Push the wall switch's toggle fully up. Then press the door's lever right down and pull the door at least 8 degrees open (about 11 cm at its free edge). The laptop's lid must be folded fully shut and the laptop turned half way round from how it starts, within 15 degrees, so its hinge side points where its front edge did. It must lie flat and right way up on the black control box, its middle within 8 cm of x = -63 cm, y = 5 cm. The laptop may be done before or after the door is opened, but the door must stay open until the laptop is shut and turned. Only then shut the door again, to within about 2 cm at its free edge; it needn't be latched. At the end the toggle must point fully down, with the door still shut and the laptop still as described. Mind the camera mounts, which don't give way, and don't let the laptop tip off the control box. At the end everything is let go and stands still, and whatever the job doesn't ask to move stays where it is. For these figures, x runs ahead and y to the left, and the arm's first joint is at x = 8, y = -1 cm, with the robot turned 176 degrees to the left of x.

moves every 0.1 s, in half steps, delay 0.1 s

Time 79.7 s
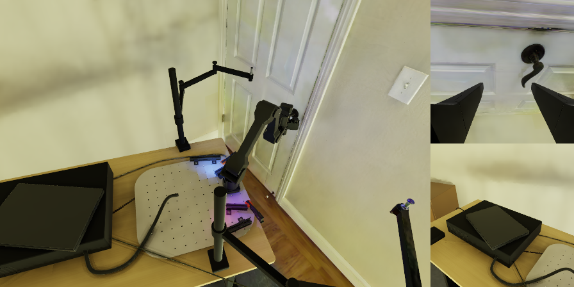C546 R603695506549507587500600493068

R548384406504526502500
R551386412503526501500
R557388417502528499500
R563388420502530499500
R567388423503532498500
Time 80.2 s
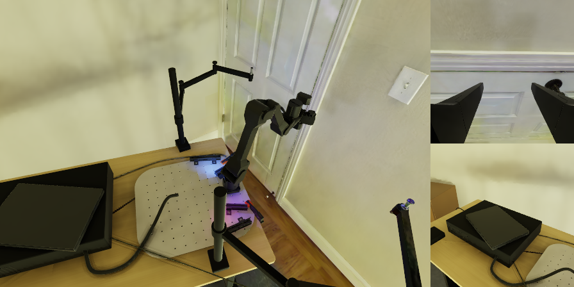C546 R615669486566505575498600495068

R568388424503532498500
R567386425503530498500
R565388424503530498500
R567390423503532498500
R567392423503532498500
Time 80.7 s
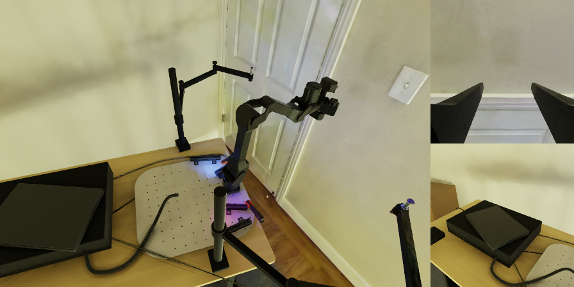C546 R632641467584502555499600498068

R577408416502536496500
R588428410502542496500
R591454408502546496500
R587466413504546495500
R560482441503530498500
